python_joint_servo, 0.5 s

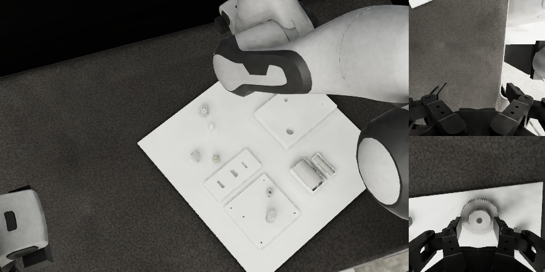R joints -5 37 9 -107 -8 143 -52, 631 -210 39, -1 1 -100, 27 -96 -1, 47. L joints 0 -41 1 -154 -1 112 45, 322 256 310, -3 -2 -100, -100 -3 3, 85. Camera 163 41 1033, 34 -11 -93, -30 -95 0
right.servo_j([-0.094, 0.643, 0.158, -1.871, -0.142, 2.490, -0.908])
right.gripper.move(0.047)
left.servo_j([0.008, -0.711, 0.019, -2.692, -0.011, 1.952, 0.780])
left.gripper.move(0.085)

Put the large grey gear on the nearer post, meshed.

right.servo_j([-0.088, 0.649, 0.151, -1.866, -0.152, 2.507, -0.901])
